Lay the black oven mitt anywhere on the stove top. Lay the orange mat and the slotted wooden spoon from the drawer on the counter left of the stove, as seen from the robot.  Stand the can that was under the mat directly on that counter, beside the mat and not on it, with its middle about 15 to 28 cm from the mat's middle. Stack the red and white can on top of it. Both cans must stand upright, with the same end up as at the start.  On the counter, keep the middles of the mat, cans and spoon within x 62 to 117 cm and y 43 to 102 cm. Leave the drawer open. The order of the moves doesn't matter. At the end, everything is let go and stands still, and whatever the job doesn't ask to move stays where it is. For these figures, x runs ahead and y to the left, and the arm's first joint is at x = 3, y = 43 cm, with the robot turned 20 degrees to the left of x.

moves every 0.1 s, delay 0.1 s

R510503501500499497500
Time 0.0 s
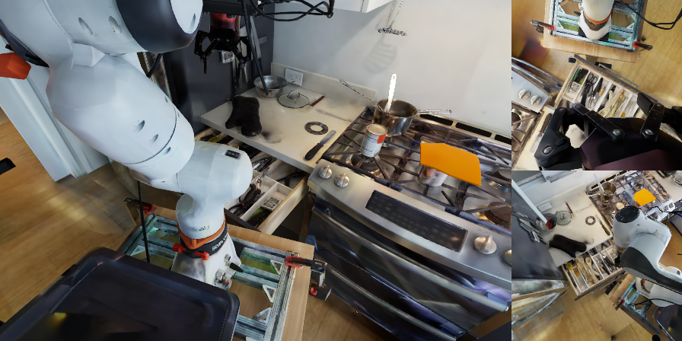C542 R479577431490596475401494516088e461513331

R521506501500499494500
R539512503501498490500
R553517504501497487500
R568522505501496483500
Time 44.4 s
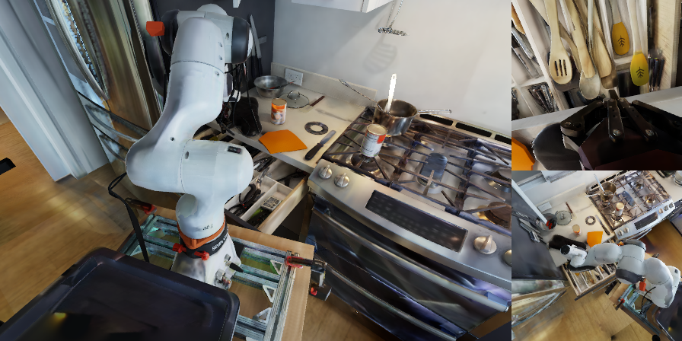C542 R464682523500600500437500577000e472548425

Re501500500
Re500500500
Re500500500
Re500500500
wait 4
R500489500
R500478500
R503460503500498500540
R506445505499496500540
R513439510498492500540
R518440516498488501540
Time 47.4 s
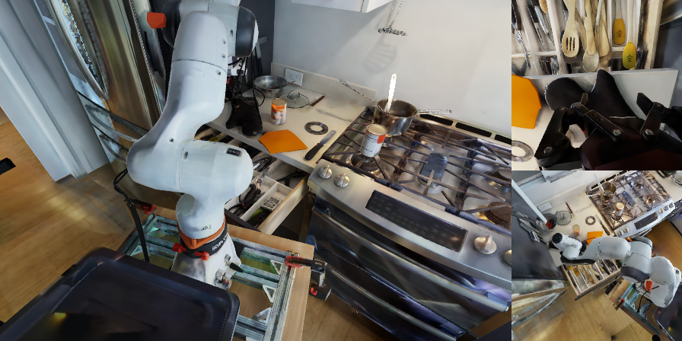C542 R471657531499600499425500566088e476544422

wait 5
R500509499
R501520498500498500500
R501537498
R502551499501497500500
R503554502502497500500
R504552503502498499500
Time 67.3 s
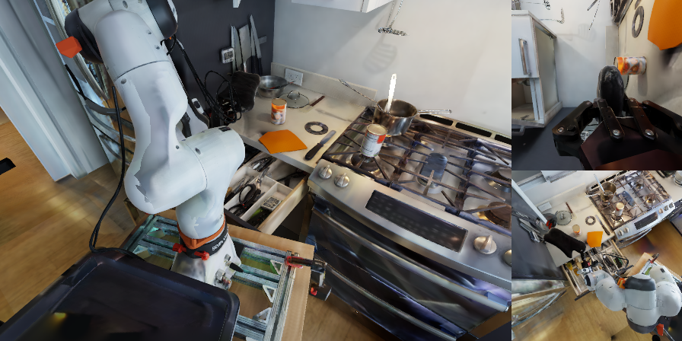C542 R486640512576500565499600501028e433537407

R498492494
R498492495
R499493496
R501495497
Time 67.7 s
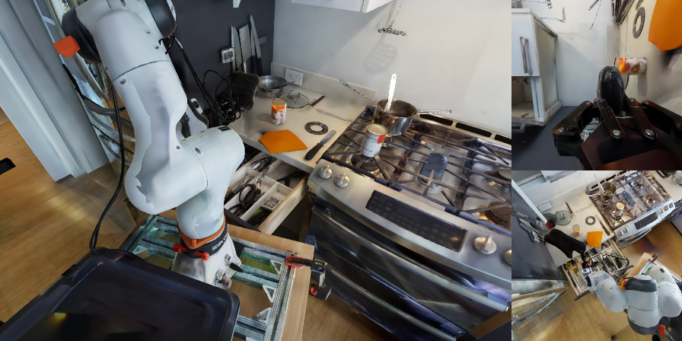C542 R485639511576500565500600500028e433536406

R501497498
hold
hold
hold
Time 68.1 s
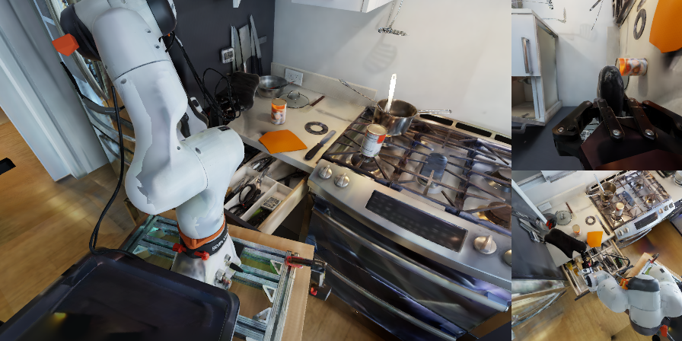C542 R485638510576500565500600500028e434535405

hold
R509499493500502500490
R517497486500504500490
R532493474500507500490
R543489465501509500490
R555484454501512501490
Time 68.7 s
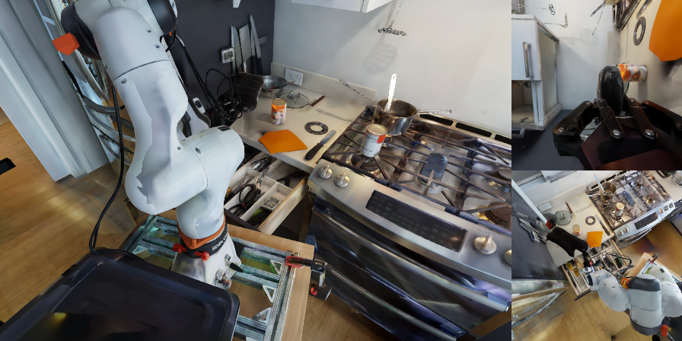C542 R492637506579500562502600498029e436533404

R562482447501513502490
R567481442502514503490
R569481440502514503490
R569482440503513503490
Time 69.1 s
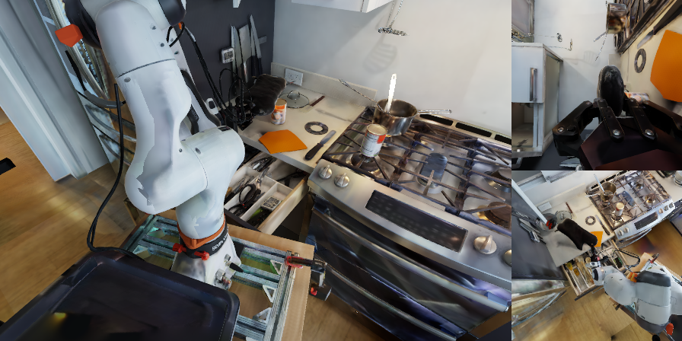C542 R512632490587500550502600497029e443527400

R569484442503512503490
R569485444503511503490
R569487445503511502490
R569488446503510502490
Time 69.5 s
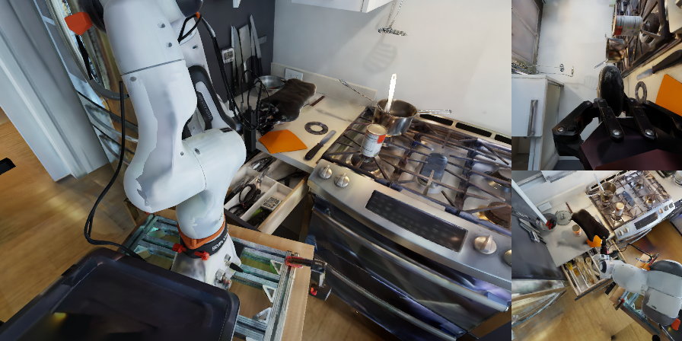C542 R531629474592501538501600496029e452522397

R569490448504510502490
R570492449504509502490
R571494450504509501490
R571496451504508501490
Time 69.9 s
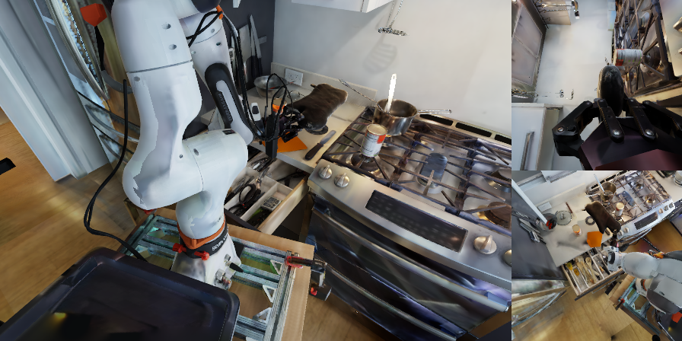C542 R555627455597500526500600497029e462519394

R571499451503508502490
R572501452503508502490
R573501453503509502490
R574501454503509501490
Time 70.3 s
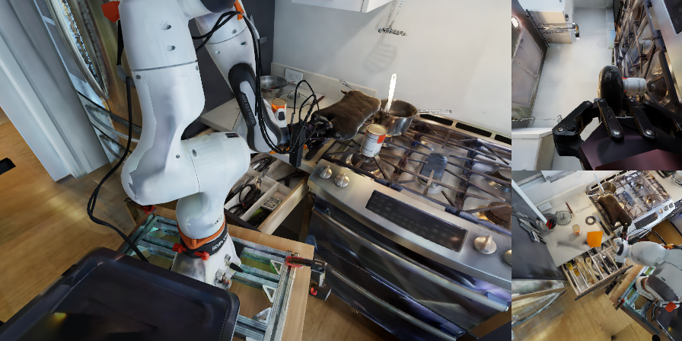C542 R576626438599501516499600497029e470518394

R577501456503508501490
R579501458502508500490
R581502458502508499490
R582504459501508499490
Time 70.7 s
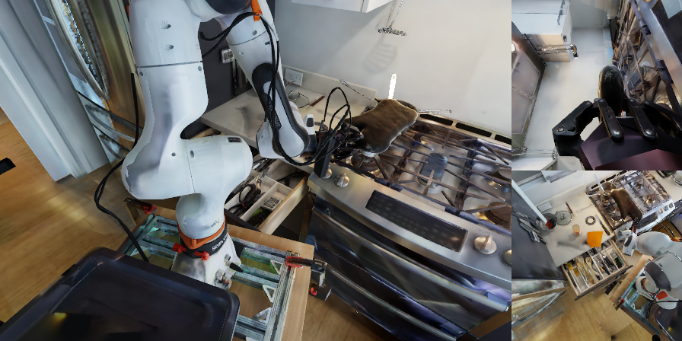C542 R595626423600503506497600499028e477520395

R583507460501507499490
R583522468500506500490
R582537476500505501490
R573558493500503503490
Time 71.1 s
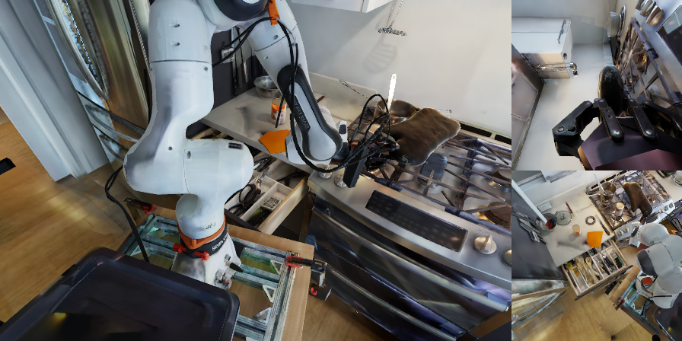C542 R619626407600503494497600500028e487529405

R564575507500500504490
R551580516501499505490
R540579517501499505490
R529567513502499505490
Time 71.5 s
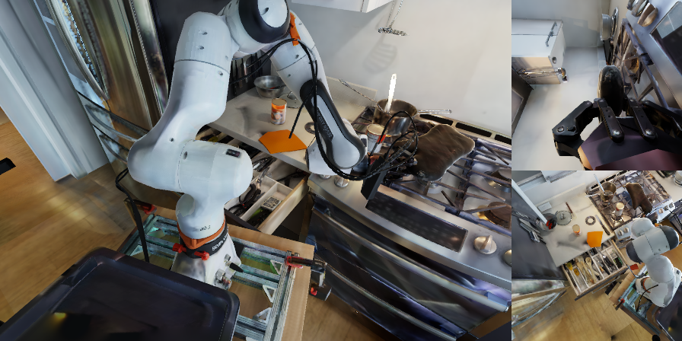C542 R633643408600507494493600498028e497543415

R521555508502500505490
R515537504503500504490
R512524501503501502490
R510515500503501502490
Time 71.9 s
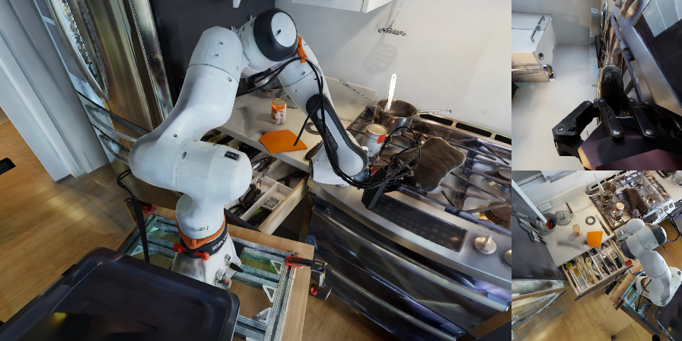C542 R636654411599509495490600497028e502553419

R508512499503501501490
R508512499503501501516
R507512499503501501516
R507511499502501501516
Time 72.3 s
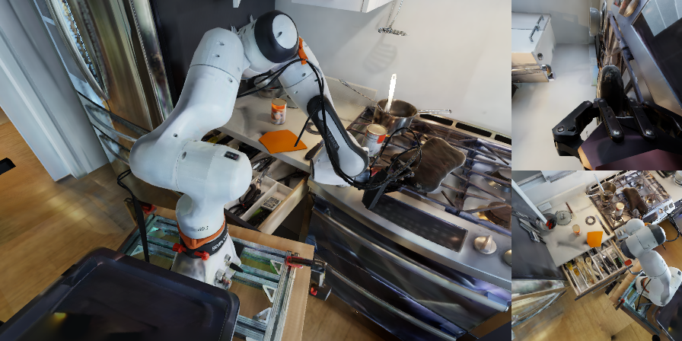C542 R637655411599510495490600499035e503554420

R505509499501501501509
R502506500
R500503501
hold
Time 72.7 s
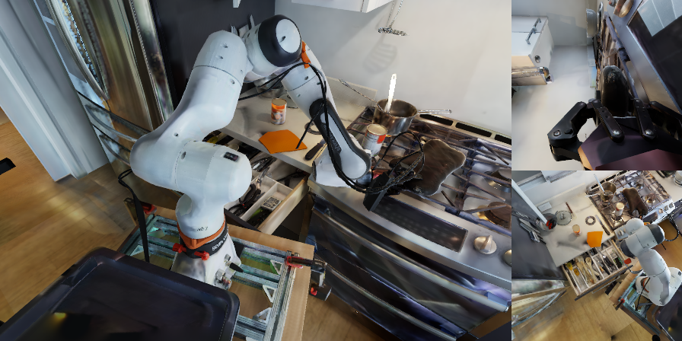C542 R638657410599511494489599500044e504556420

hold
R499498500
R499498500
R499498500
R499498500
R499498500
R499498500
R499498500
R499498500
R499498500
R499498500
R499498500
R499498500
R499498500
R499498500
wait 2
R499500498
